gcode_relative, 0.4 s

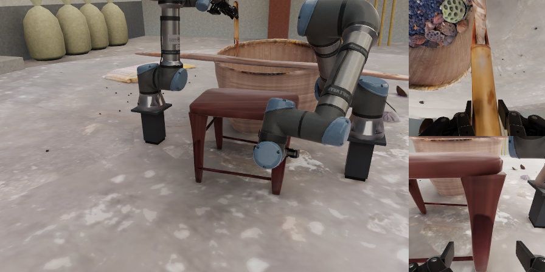R -348 -233 237, 92 7 -39, 8 -100 0, 88. L 675 280 622, 65 -38 -66, 49 87 -1, 43. Camera -1377 -411 748, 83 38 -40, 40 -92 -3

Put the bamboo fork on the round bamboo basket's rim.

T2 G91 G1 X-0.1 Y0.3 Z-9.8 A0.0 B0.0 C0.0 S3.2
